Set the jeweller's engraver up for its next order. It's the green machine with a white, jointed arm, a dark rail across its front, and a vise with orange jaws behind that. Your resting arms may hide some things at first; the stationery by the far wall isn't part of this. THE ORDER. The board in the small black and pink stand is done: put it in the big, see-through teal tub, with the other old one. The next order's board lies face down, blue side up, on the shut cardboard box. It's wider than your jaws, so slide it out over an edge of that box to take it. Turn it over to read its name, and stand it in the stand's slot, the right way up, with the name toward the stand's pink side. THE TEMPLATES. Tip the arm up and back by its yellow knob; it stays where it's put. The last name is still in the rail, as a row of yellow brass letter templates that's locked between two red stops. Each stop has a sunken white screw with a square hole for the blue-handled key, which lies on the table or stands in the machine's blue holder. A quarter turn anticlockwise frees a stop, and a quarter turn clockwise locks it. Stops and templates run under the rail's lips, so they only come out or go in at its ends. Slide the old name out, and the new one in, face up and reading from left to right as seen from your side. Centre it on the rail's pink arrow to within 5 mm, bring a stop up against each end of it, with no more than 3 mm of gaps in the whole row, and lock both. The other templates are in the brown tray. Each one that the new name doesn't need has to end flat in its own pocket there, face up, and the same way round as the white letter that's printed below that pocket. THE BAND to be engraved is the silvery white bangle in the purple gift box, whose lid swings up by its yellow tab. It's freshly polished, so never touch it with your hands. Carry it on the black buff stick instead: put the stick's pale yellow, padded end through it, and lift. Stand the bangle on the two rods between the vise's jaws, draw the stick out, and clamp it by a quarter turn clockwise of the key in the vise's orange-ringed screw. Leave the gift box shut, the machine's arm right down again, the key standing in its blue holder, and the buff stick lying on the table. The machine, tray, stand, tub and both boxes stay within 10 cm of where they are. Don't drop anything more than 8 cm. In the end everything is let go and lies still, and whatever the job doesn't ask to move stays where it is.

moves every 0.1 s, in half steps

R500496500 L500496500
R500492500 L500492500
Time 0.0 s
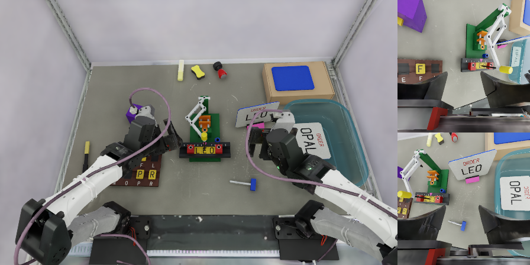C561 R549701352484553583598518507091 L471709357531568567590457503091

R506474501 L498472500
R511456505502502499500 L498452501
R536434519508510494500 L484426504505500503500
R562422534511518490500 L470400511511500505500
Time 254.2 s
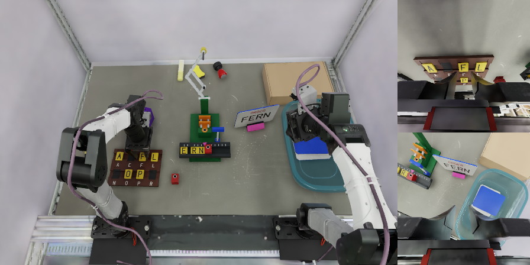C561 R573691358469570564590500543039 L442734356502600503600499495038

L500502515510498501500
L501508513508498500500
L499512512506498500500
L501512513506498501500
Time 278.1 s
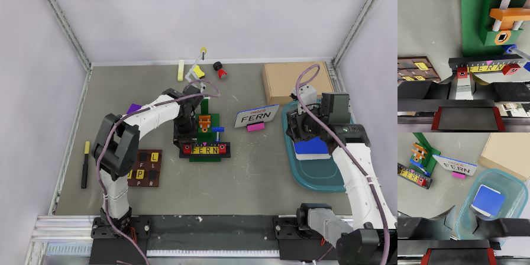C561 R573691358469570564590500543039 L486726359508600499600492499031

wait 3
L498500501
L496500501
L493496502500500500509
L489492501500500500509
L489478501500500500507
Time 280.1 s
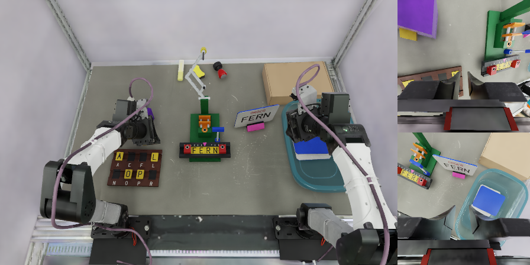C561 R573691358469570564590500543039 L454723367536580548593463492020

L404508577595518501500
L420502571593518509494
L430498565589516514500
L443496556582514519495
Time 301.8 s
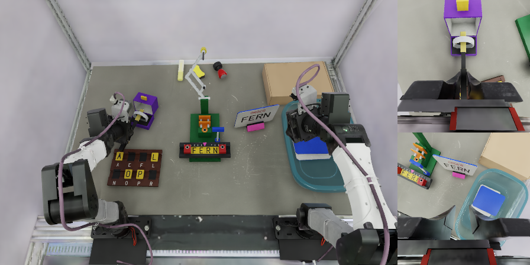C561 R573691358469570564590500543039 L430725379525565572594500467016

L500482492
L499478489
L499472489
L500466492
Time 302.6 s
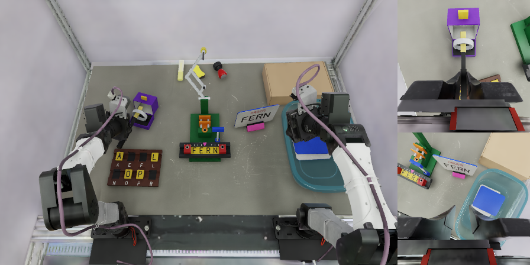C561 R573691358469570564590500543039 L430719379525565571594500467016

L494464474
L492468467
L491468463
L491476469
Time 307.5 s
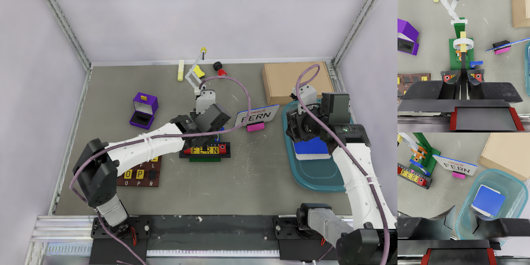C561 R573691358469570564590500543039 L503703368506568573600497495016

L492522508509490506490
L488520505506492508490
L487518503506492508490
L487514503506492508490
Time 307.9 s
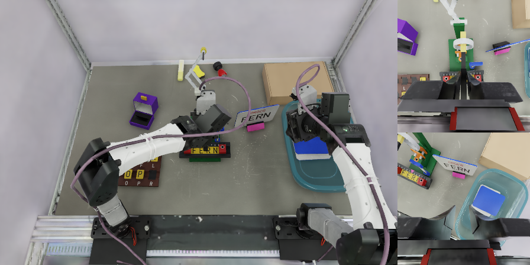C561 R573691358469570564590500543039 L504704369506567574600496496016

L487514503506492508490
L487514503506492508490
L487512503504492507490
L491508504505494505490
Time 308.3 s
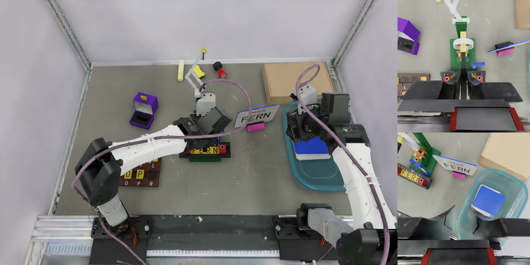C561 R573691358469570564590500543039 L502706369503566575600499498016

L495502503
hold
hold
hold
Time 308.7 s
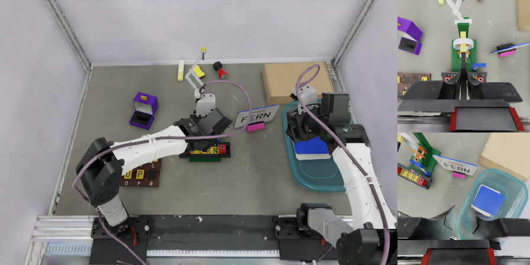C561 R573691358469570564590500543039 L502706369501565576600500499016

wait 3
L500500500
L500504500
L500506500
L500508500
L500508500
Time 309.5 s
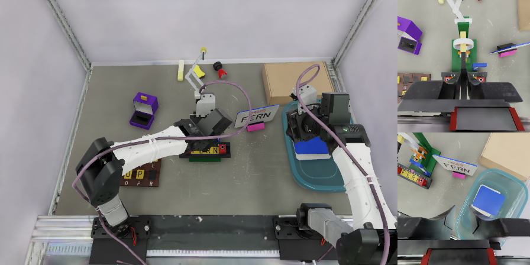C561 R573691358469570564590500543039 L502706369501565576600500500016

L502508500
L502510500
L502510500
L502512500
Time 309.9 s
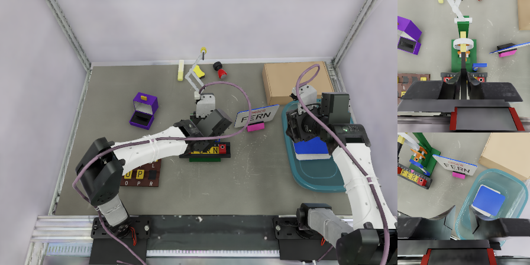C561 R573691358469570564590500543039 L502707369501565576600499500016

L502514500
L502516500
L500520500
L500520500
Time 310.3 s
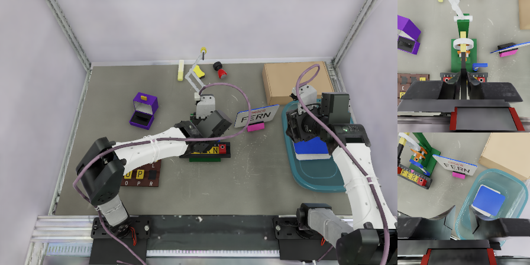C561 R573691358469570564590500543039 L502709369501565576600499499016

L502520500
L503520503
L503520503
L501522502
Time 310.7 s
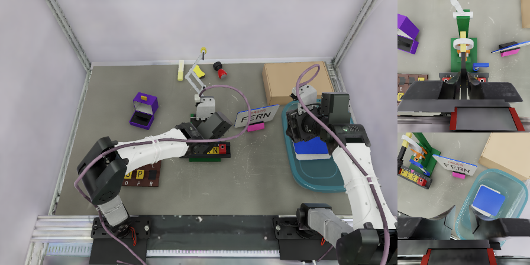C561 R573691358469570564590500543039 L502711369501565576600499499016

L501518502
L501514502
L501508502
L500508500
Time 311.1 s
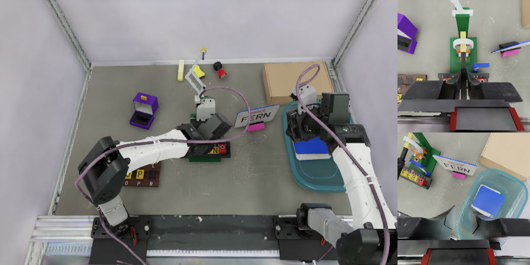C561 R573691358469570564590500543039 L502712369501564577600499499016

L498508500
L498508500
L498506500
L500506500
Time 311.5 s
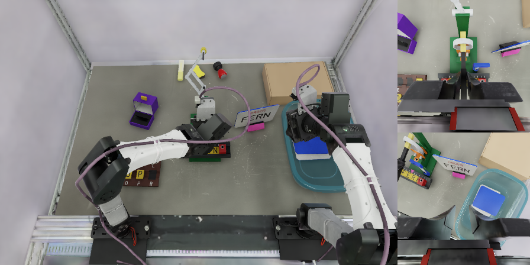C561 R573691358469570564590500543039 L502712369501564577600499499016

L500504500
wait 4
L500502498
L500504498
L500508498
L501512496
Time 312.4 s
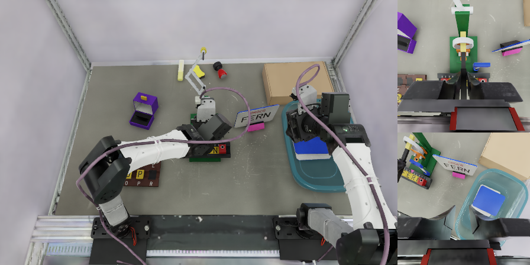C561 R573691358469570564590500543039 L502713369501565576600500499016

L500512484
L501510473
L501506463
L505496456
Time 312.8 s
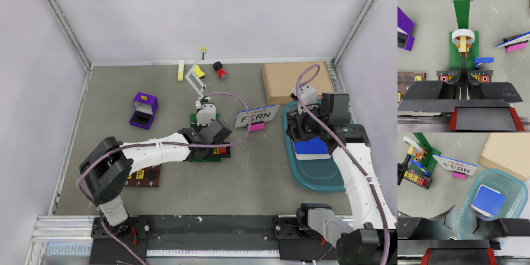C561 R573691358469570564590500543039 L502717365501566575600501498016

L502488453
L496480451503496497490
L488466450505494497490
L484452449505494497490
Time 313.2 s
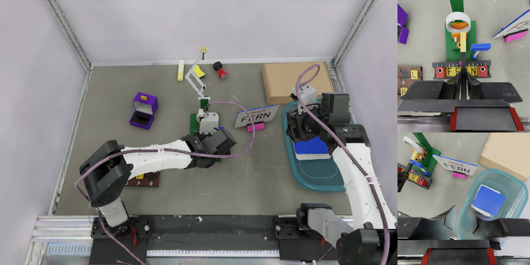C561 R573691358469570564590500543039 L504718358503568574600501496016

L464450456507492498490
L444454467507492498490
L408460481506490500490
L381464491506490501490
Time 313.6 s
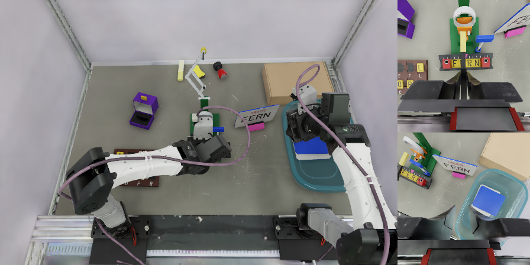C561 R573691358469570564590500543039 L498714352503567574600499497016

L351468495506490501490
L329474500506490501490
L322488496503494503490
L326498493504498501490
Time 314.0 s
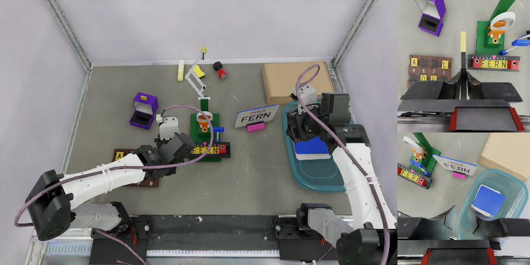C561 R573691358469570564590500543039 L470712351496566575600499506016

L343508493
L355514492501506502490
L379512496501510504490
L398512497501512504490
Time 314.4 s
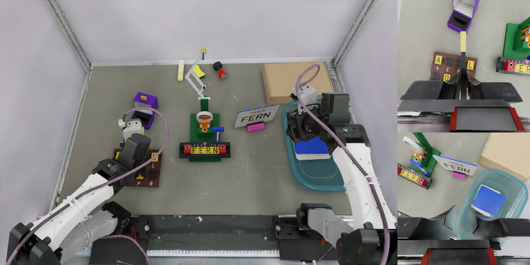C561 R573691358469570564590500543039 L444714350491566575599499514016

L416512497501516504490
L424514497501518502490
L432512501501520502490
L437508505504520501490
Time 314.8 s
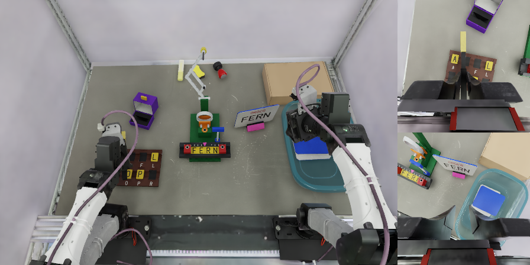C561 R573691358469570564590500543039 L427718348487567573599500517016

L442506508506522501490
L442504510508522500490
L437506513510522501490
L430506515510522502490
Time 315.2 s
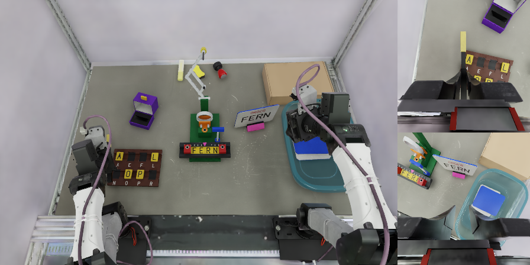C561 R573691358469570564590500543039 L414720347486568572598500519016

L422516515510522502490
L413522517510524502490
L406524520513522505490
L405522524516522508490
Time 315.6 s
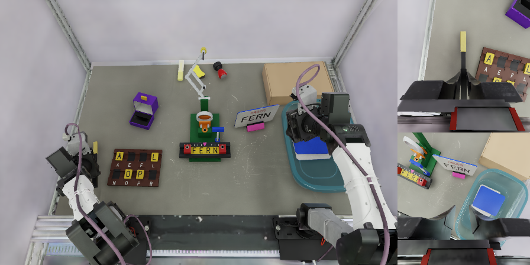C561 R573691358469570564590500543039 L399729344488572568598496521016

L418512531520522511490
L425496537523522516490
L445488540523520516490
L458490537521516516490
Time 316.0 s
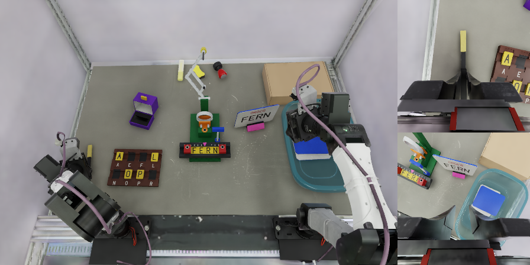C561 R573691358469570564590500543039 L390736344492570570599495516016

L471492532517512515490
L481496526515510512490
L488496522512508509490
L498498516511508505490
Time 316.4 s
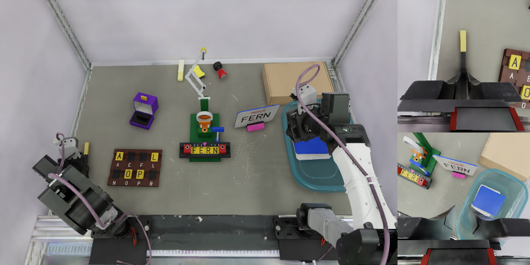C561 R573691358469570564590500543039 L387736347490567573599500514016

L503498511508506502490
L506498508506506500490
L509500506506506500490
L509500504505506497490
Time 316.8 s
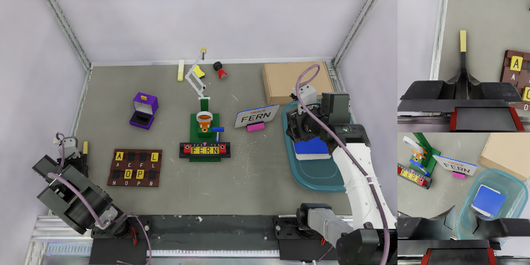C561 R573691358469570564590500543039 L386736347489566574599501514016

L509500504505506497490
L509500504503506497490
L510502502503506497490
L508502502
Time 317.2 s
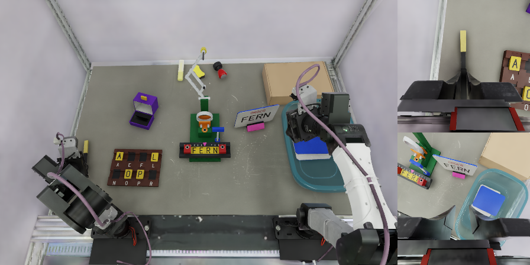C561 R573691358469570564590500543039 L386736348490565576599501512016

L508502500
L507502498
L505504497
L505504497
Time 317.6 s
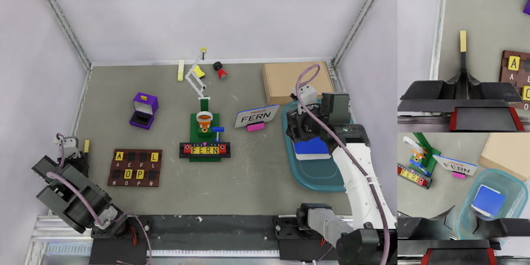C561 R573691358469570564590500543039 L387736348492564576599500511016

L505504497
L505504497
L503504497
L503504497
L503504497
L503504497
L503504497
L503502497
L503504497498498500521
L503502497498498500521
L502502499498498500519
L491496502
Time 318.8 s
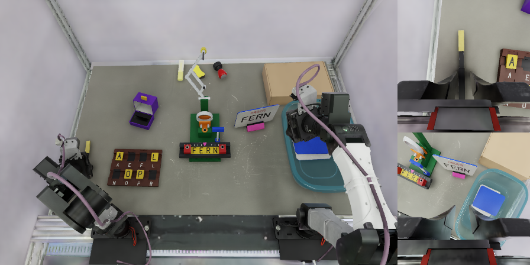C561 R573691358469570564590500543039 L388737348493564576599499510035

L489496501
L490496499
L490496499
L490492499
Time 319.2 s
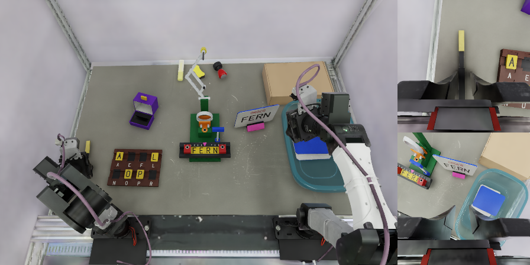C561 R573691358469570564590500543039 L388737348493564576599498511035

L490488499
L492468500
L493448502
L502426517499504504500
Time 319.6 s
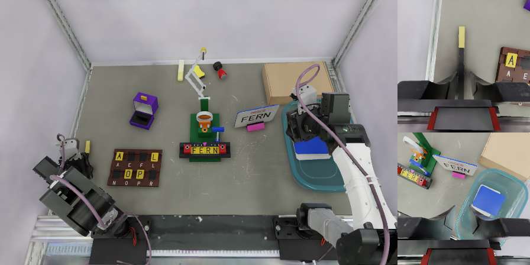C561 R573691358469570564590500543039 L389735346492568573599497513035

L505406536502506507500
L527396565498512508495
L548396580495514505495
L571398603487518503492
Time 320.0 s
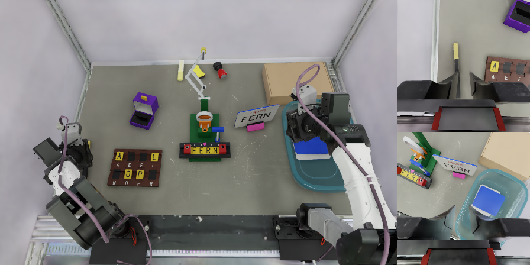C561 R573691358469570564590500543039 L393725353495569572600500507031

L580402615483516504495
L589416628476516504493
L592434633472514503500
L589452628470512503494
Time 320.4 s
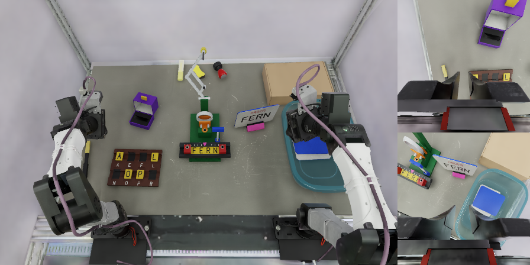C561 R573691358469570564590500543039 L410711375505578562599501490023

L586456625474510506500
L582460616478510505494
L579462611480512505500
L575470602481512503495
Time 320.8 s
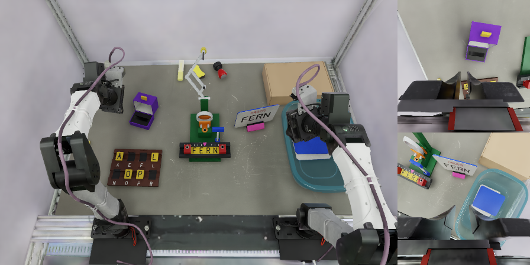C561 R573691358469570564590500543039 L424707394508586550598502482017

L573478597481514503500
L569490586483514502495
L567498577483514502500
L560506565485514500495
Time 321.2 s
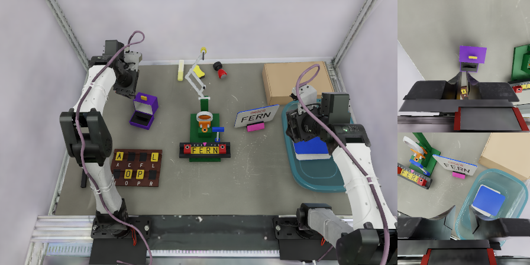C561 R573691358469570564590500543039 L434707409509591540597501475012

L555508561487514501500
L545510549490512499500
L541506541492510500500
L532502529494508500500
